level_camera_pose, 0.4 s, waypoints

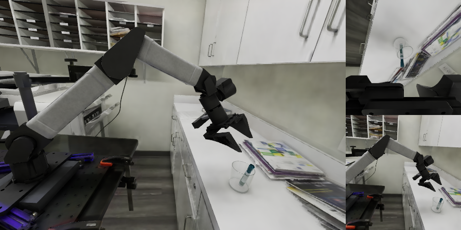R 248 212 401, 57 80 -19, 70 -36 62, 74. Camera 431, 2 32 95, 100 -7 0
R562553350557580481570464562074

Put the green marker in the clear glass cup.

done
